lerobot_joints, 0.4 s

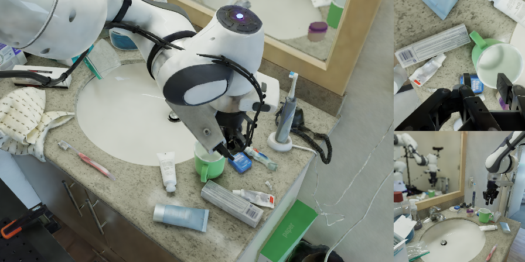R joints -1 15 -17 -121 9 135 -12, 551 -163 138, 1 5 -100, 21 98 5, 39. Camera 132 -474 874, 44 41 -80, 68 -74 0
{"j1.pos": -1.0, "j2.pos": 15.0, "j3.pos": -16.7, "j4.pos": -120.9, "j5.pos": 8.7, "j6.pos": 135.3, "j7.pos": -12.0, "grip.pos": 44}

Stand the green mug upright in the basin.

{"j1.pos": -1.3, "j2.pos": 17.1, "j3.pos": -16.2, "j4.pos": -121.7, "j5.pos": 9.8, "j6.pos": 138.3, "j7.pos": -12.7, "grip.pos": 45}
